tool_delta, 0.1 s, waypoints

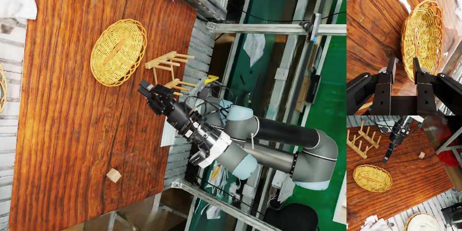R 464 489 -179, -27 79 56, -35 -62 70, 30. Camera 578, 72 58 -37, 63 -78 0

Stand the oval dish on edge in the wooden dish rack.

R500500506500500500501
